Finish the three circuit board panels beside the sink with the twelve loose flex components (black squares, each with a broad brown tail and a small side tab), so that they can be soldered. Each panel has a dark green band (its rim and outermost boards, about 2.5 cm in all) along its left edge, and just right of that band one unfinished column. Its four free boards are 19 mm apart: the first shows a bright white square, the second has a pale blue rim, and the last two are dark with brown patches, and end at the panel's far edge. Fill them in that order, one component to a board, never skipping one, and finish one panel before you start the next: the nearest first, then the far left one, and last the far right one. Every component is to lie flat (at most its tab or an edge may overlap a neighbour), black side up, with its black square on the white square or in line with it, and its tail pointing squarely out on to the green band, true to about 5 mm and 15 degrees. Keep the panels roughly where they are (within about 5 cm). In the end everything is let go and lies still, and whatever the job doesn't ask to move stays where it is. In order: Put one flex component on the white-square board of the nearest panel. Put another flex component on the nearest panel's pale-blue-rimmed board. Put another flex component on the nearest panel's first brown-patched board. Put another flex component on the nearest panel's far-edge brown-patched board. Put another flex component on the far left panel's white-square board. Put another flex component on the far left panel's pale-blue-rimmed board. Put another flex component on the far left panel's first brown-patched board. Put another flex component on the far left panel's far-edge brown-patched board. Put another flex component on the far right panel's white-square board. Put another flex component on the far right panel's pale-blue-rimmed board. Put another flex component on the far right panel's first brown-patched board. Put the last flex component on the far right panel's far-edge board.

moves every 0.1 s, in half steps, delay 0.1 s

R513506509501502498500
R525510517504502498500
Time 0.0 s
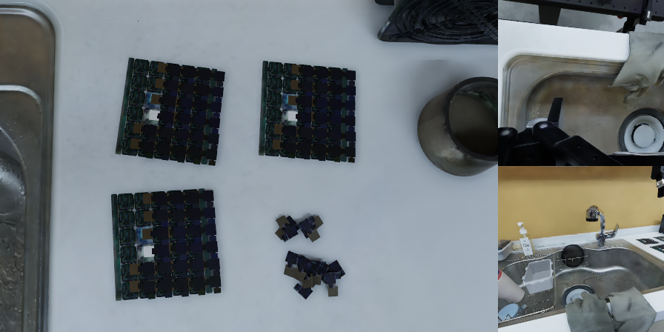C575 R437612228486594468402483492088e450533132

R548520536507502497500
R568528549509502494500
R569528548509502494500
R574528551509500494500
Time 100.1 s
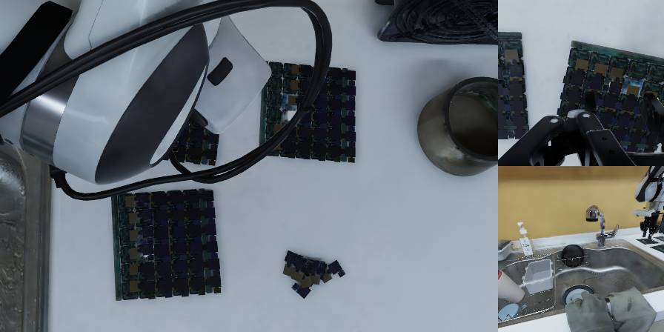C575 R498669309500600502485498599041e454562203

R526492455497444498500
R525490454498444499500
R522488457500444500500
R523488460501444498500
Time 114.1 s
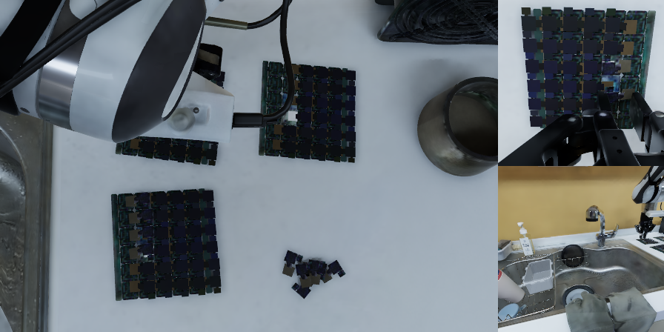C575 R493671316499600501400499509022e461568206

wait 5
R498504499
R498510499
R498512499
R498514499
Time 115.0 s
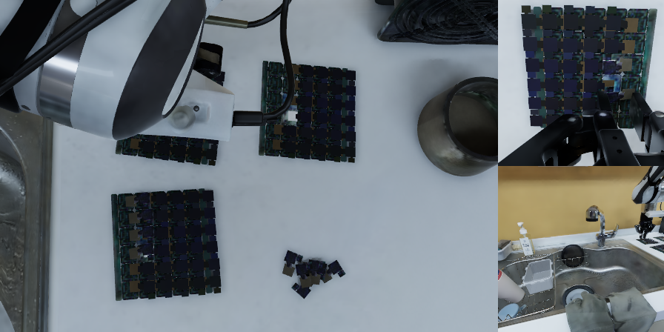C575 R494672316499600501400499510022e461569207

R498514499
R498512499
R499510502
R499508502
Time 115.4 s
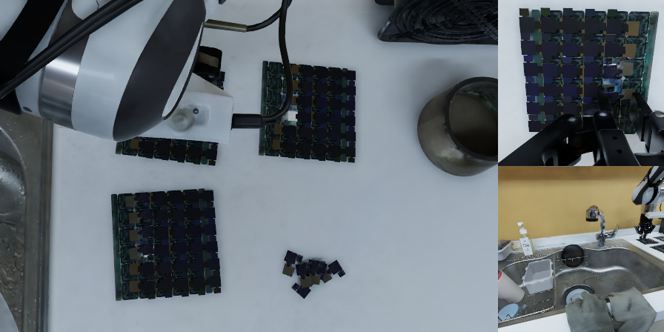C575 R494673316499600500400499510022e461569207

R499508502
R499506502
R499506502
R501506503
R501506503
R501506503
R501504503
R499502504
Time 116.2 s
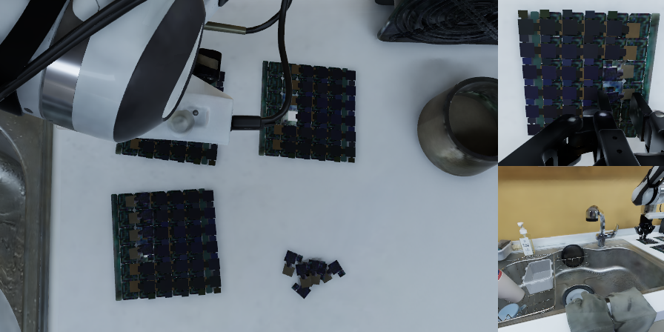C575 R494674316499600500400499510022e461569207

hold
hold
hold
hold
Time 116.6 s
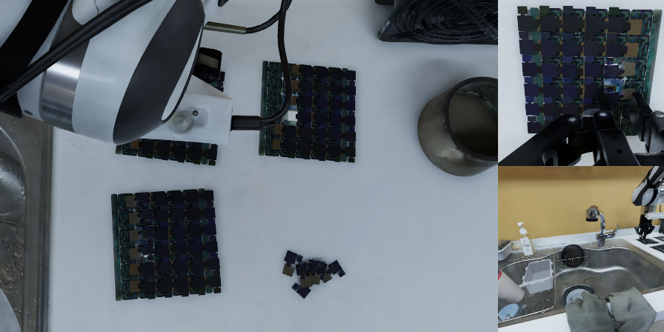C575 R494674316499600501400499510022e461569207

hold
hold
hold
R499498497500500500519
R499498497500500500519
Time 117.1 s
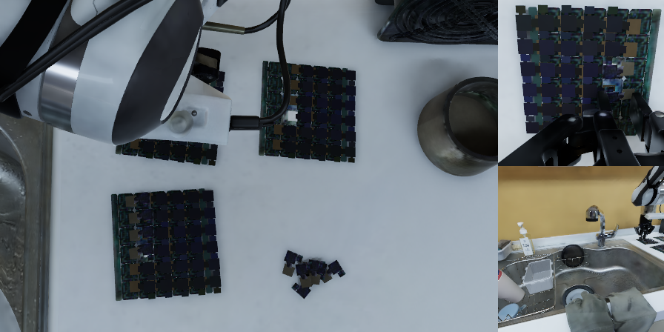C575 R493674316499600501400499510022e461569207

R499498497500500500519
R499498497500500500511
hold
hold
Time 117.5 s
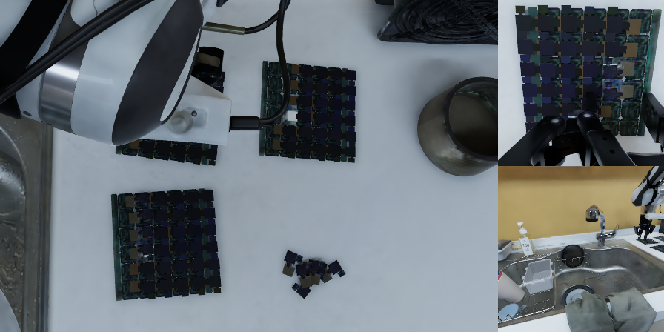C575 R493674316499600501400499510040e461569207

hold
hold
hold
hold
hold
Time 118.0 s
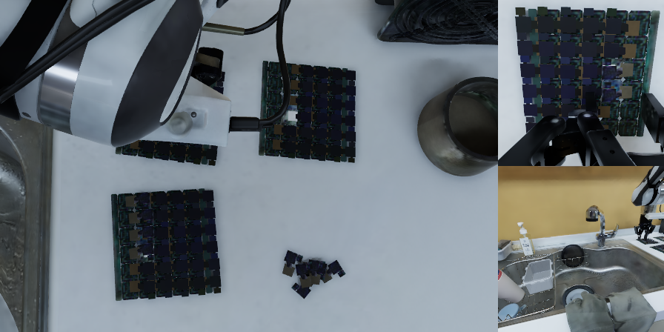C575 R493674316499600501400499510040e461569207

hold
R502494501
R502486501
R502476501
R502468501
R507468490498484499500
R514470480496468499500
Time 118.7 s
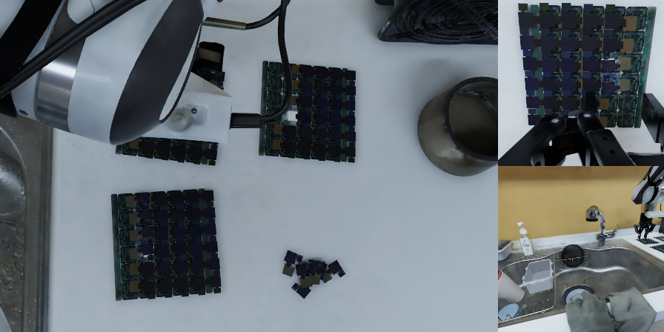C575 R493670317499600503400499509040e461567206

R527480460496454499500
R539488444494448498500
R552494429494444498500
R557496425495444497500
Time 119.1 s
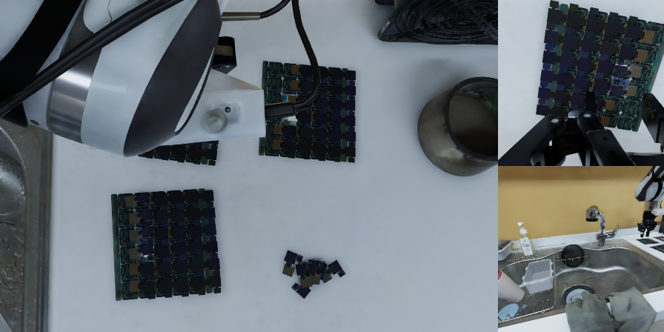C575 R498668312498600502401498486040e463564202

R558496423497442498500
R558496423499442497500
R556496422499442497500
R556496422499442497500
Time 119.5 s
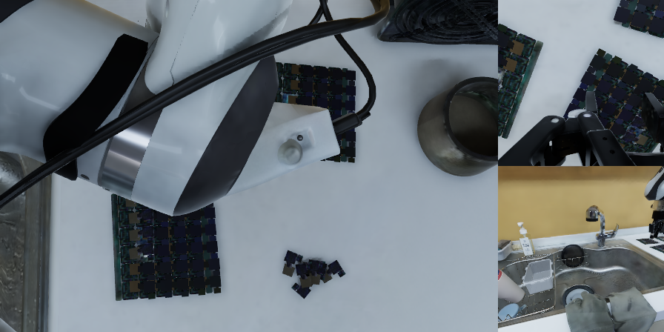C575 R506668301497600501409498459040e466559197

R555496424499442497500
R556496427501442496500
R557496428501442496500
R557496428499442494500
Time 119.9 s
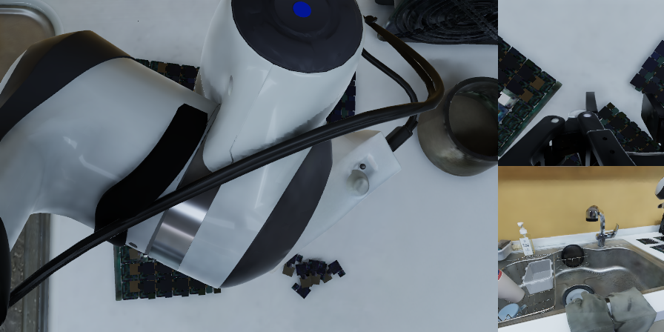C575 R514668290497600500424498435040e469554191

R557496428498442496500
R559494429499442497500
R557494432499444497500
R552494439501450496500
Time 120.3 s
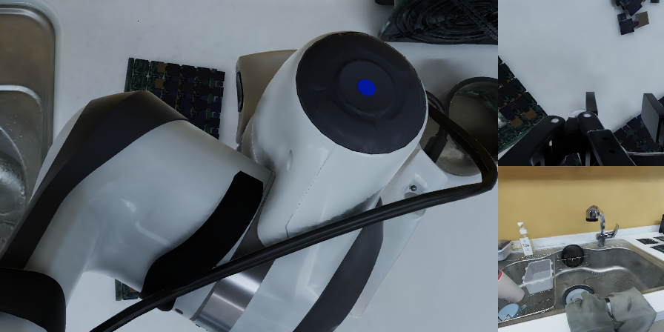C575 R523668280497600499444498417040e472551186

R544494450501458496500
R536498459501460496500
R529500469501464496500
R527502475499468497500
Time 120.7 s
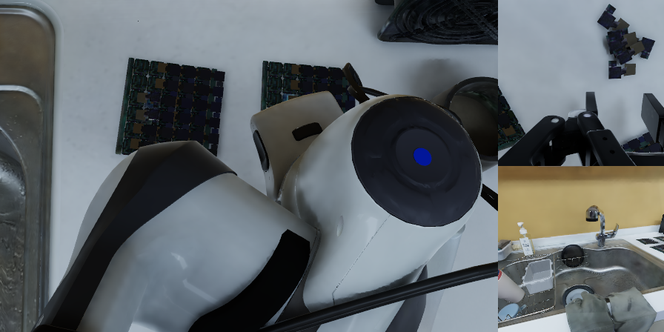C575 R528668273497600500461499408040e473549182

R525502478499472497500
R523500484499478497500
R521502488501476496500
R520506489499472494500
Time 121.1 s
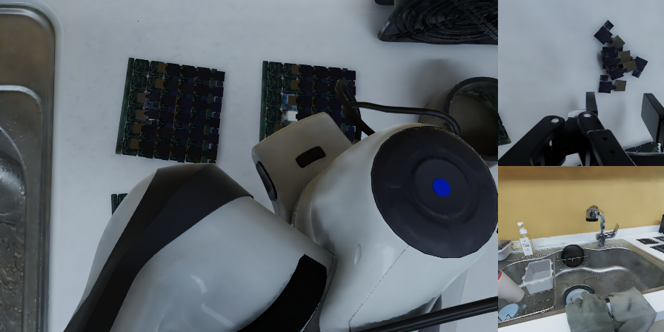C575 R530669270497600500472499404040e474548181

R521508488499468494500
R520508489499470497500
R519504494499480497500
R517500497499488497500
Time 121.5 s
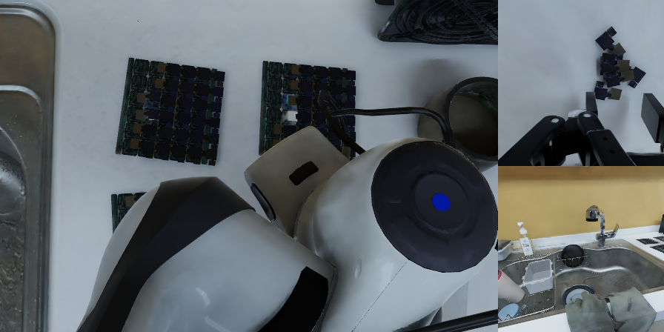C575 R531671268498600499485499401040e474548180

R514498500499492497500
R513498502499494497500
R513498502
R513498502
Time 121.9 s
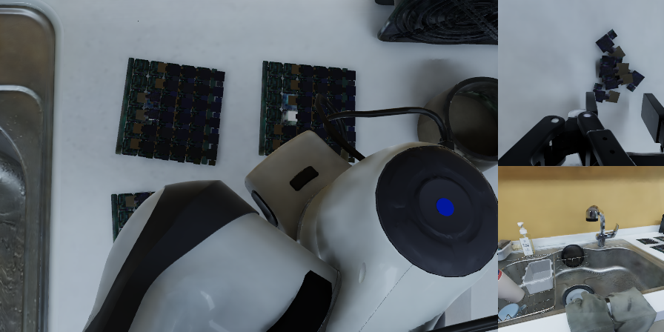C575 R531671268498600499487499401040e475548180

R511498502
R508498503
R505498503
R502500504
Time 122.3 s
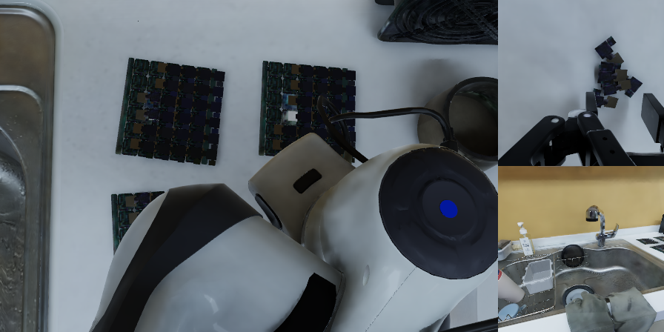C575 R532670268499600499488499401040e475548180

hold
hold
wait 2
R501506498498488499500
R501510496498474499500
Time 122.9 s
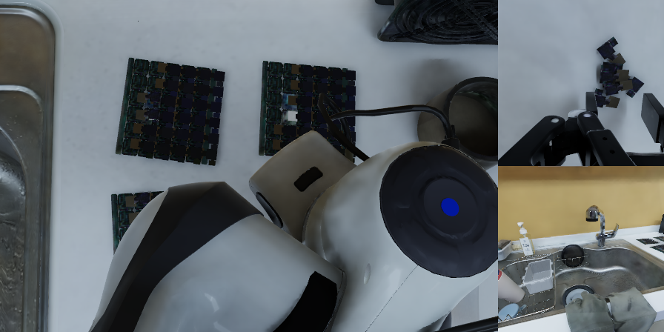C575 R532670268499600499489499401040e475548180

R499512494500464500500
R498514492500458500500
R500516493500470500500
R499518494500482500500
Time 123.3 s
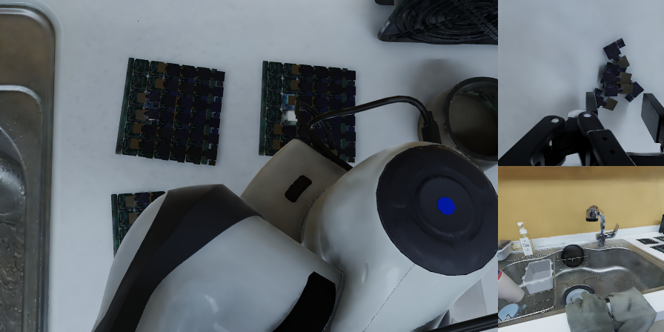C575 R533671267499600498508498400040e476549180

R498518496500492500500
R497518498
R498516499
R498514499
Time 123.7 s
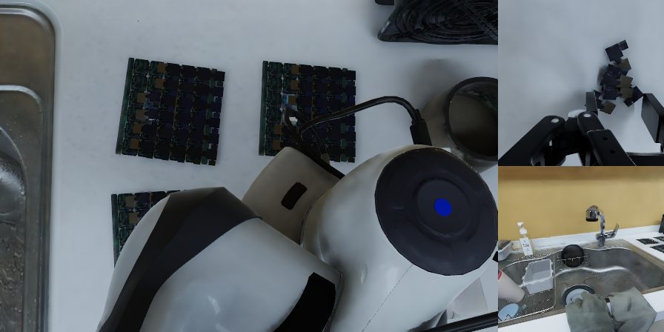C575 R533673267499600498511498401040e476549181

R499512497
R499510497
R499508497
R499508497
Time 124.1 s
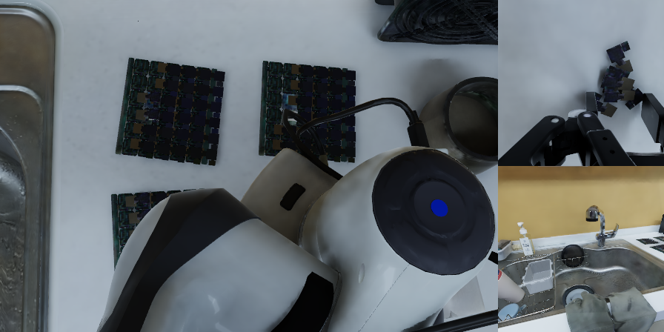C575 R533674267499600498511498401040e477549181

R498506499
R498506496
R498504496
R498502496
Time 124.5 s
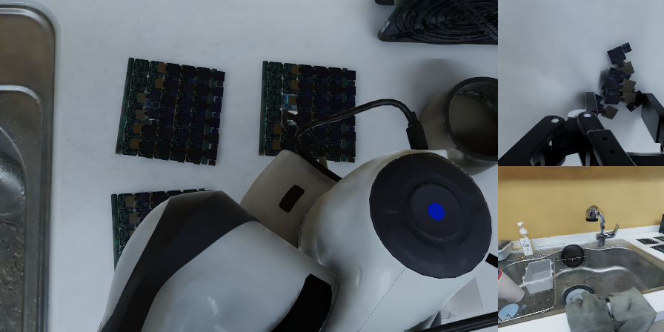C575 R533675267499600498511498401040e477550181

hold
hold
hold
hold
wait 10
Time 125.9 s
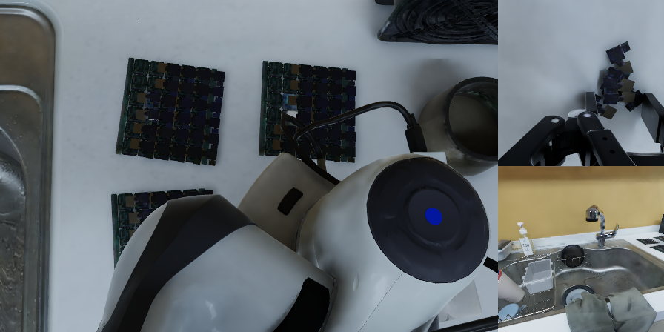C575 R533675267500600498511498401040e477549181

hold
R500500500500500500461
R500500500500500500461
R500500500500500500464
R500500500500500500474
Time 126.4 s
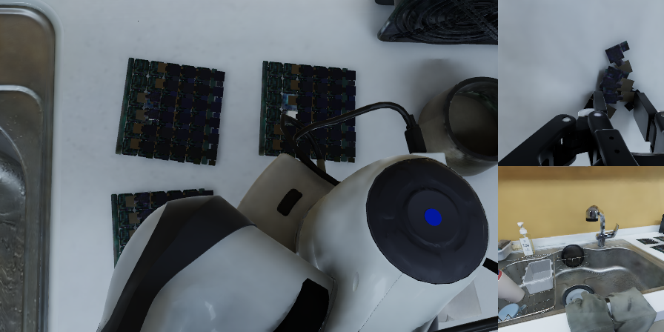C575 R533675267500600498511498401022e477549181

R500500500500500500480
R500500500500500500480
R500500500500500500480
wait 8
R498494499
R497488501
R498476499
R497468498
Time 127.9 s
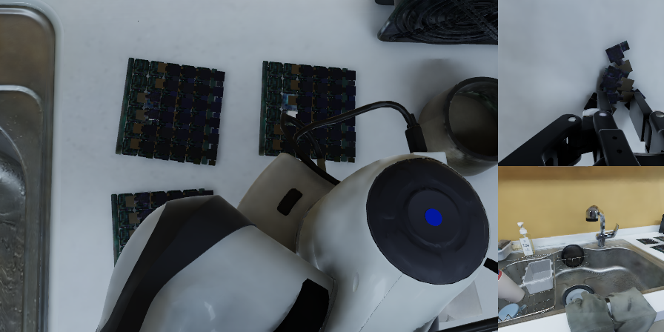C575 R533674267500600499511499401022e476549180

R491464503499516502490
R485464507499532502490
R472474520498546503490
R462484534497552505490
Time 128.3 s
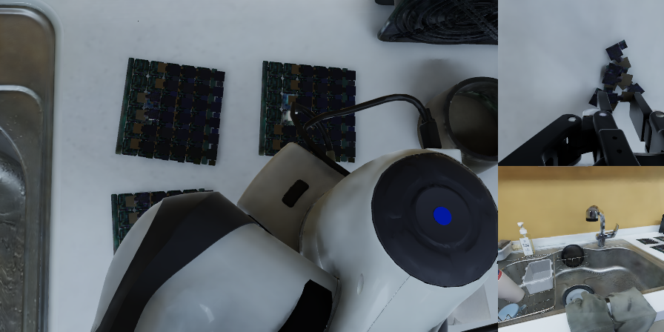C575 R532669268501600501501501400022e475548179

R452494549497556505490
R449498560497556505490
R452502566497558505490
R454506570497558505490
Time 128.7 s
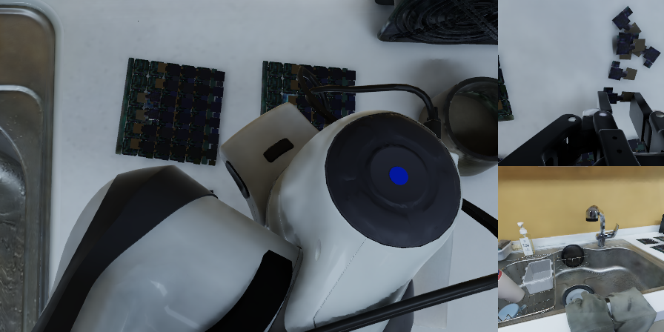C575 R525667275501600501475502403022e472548181

R457508573497558505490
R459510574495558507490
R458510575495560507490
R458510575495560507490
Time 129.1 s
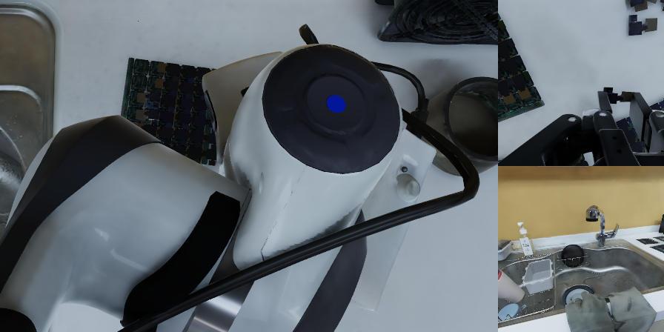C575 R518667284501600501450502413022e471550185

R457510577497558505490
R457510577497558505490
R455510576495558504490
R455510576495558504490
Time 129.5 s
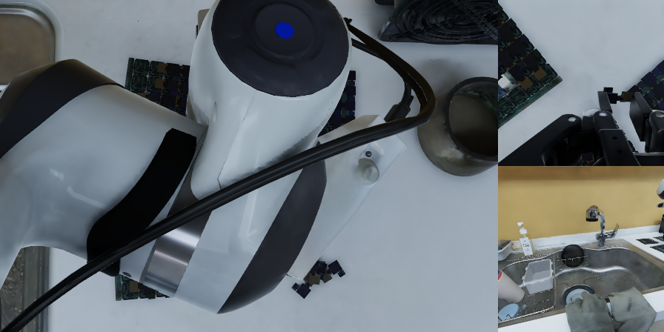C575 R512667293501600502428502430022e469553191

R454510577495558504490
R454512577497558505490
R454512577497558505490
R454512577495558504490
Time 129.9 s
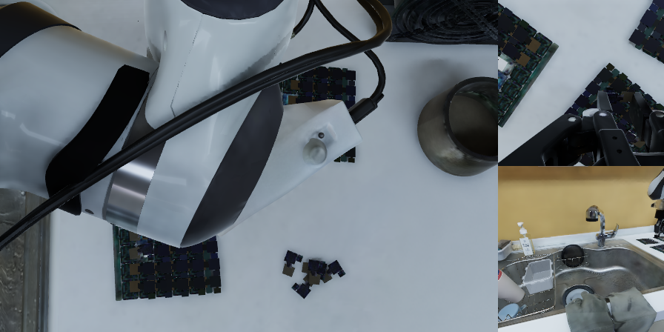C575 R505667303500600502412501452022e466558196

R455512576495556504490
R458512571495552504490
R465512561495542504490
R471512553495540504490
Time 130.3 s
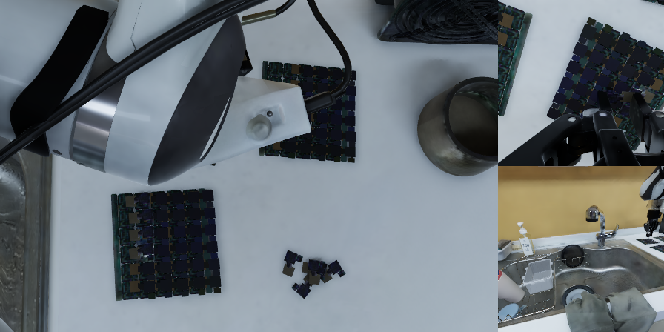C575 R499667312500600502403500475022e464563201

R474510545496538502490
R476510539496534502490
R477510533496528502490
R478514528495530504490
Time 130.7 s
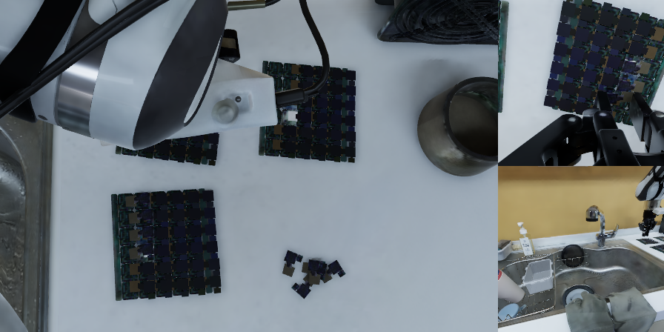C575 R497667316500600503400500491022e463566204

R480518525495534504490
R481522524495538504490
R484524520494528501490
R484524516494518501490
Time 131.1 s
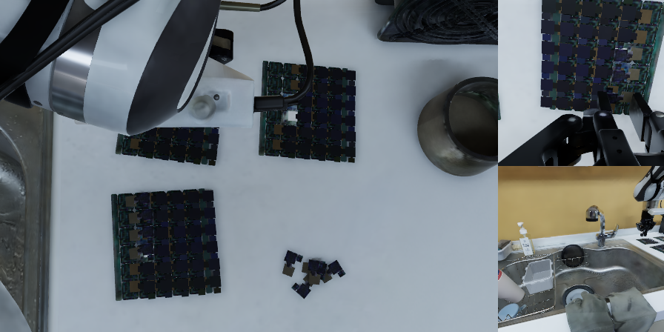C575 R496668318500600503400500506022e463568206

R484520513494510501490
R485514511496506502490
R488510511496506502490
R488508511496506502490
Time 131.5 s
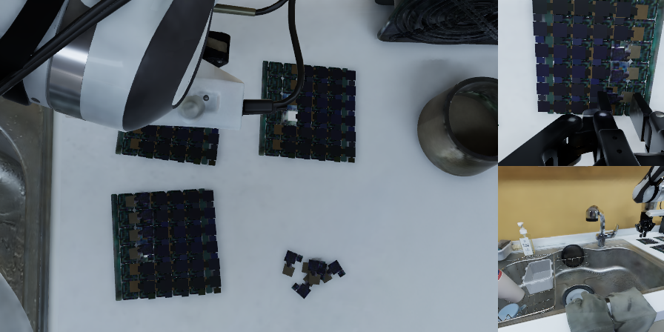C575 R496670319500600502400500508022e462570207

R488508511496504502490
R486510510496504502490
R489508509
R493506507
R498502506
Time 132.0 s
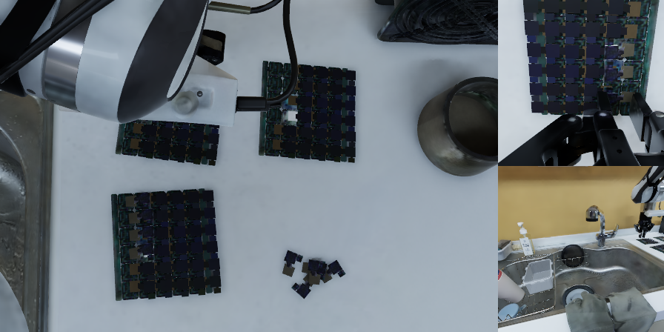C575 R494671320499600501400499509022e461571208

hold
R503498499
R502498497
R501498496
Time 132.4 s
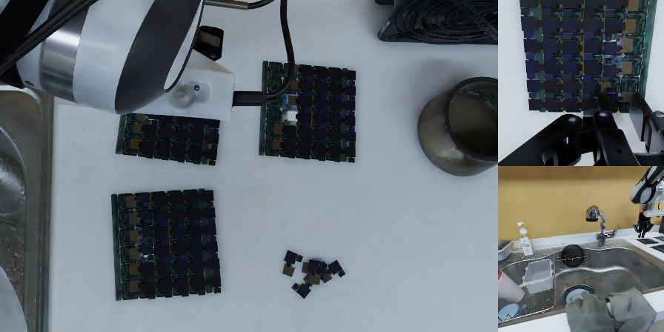C575 R494671320500600501400499510022e461572209

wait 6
R499504497
R499510497
R498512496
R498514499
R498514499
R499512502
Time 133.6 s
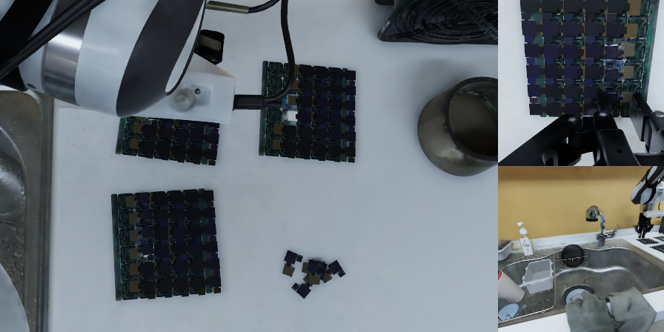C575 R494672319499600500401499510022e461572209

R499512504
R498510506
R500510507
R500510507
R500510507
R500510507
R500510507
R499508509
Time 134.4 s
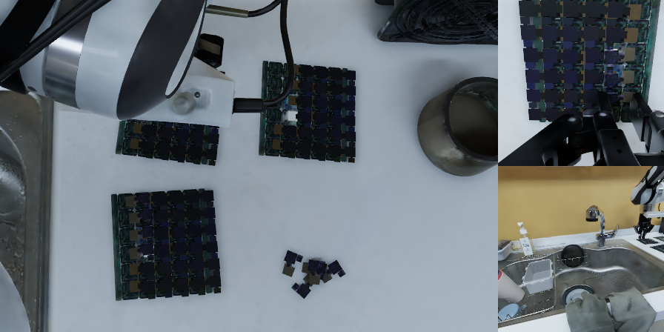C575 R494673319499600499401499510022e461572209

R499506509
R500504507
R502502504
hold
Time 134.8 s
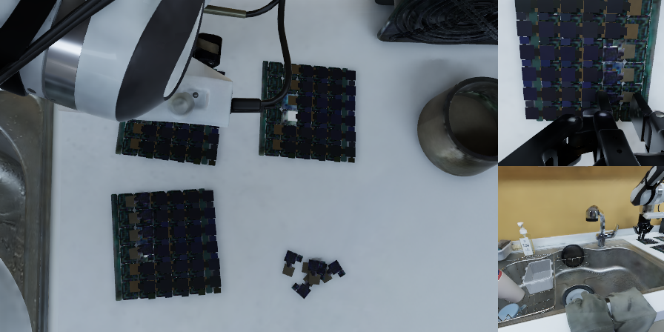C575 R494674320499600501400499510022e461573209

hold
hold
hold
hold
R498498499500498500515
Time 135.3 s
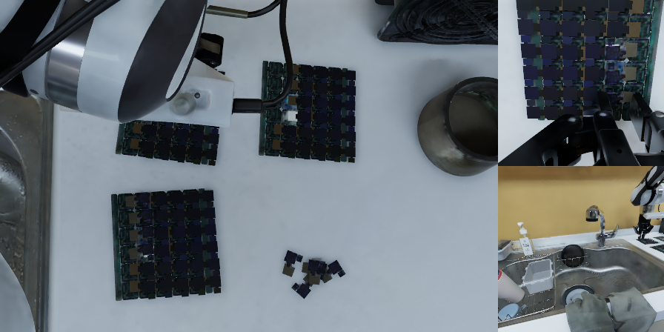C575 R494674320499600501401499510022e462573209

R500498500500498500514
R500498500500500500515
R500498500500500500507
hold
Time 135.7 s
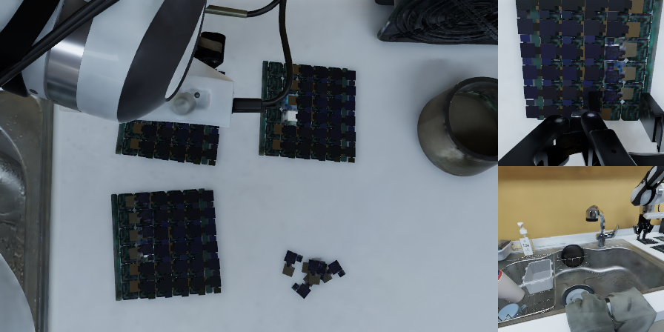C575 R494674320499600501400499510036e461573209

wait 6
R500492500
R500484500
R500474500
R499466497
R506466487497484501500
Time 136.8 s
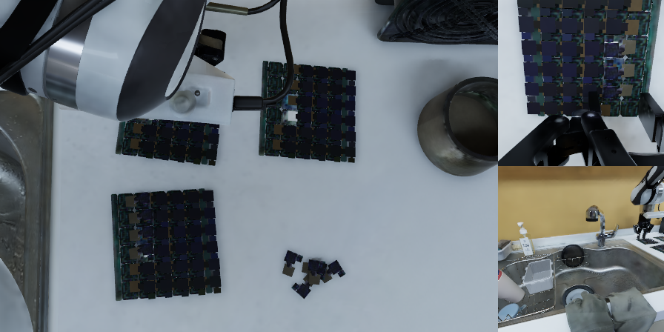C575 R494672321499600502400499510036e462572209

R513468475497466501500
R528480449496454499500
R538488427494448501500
R548494409494448498500
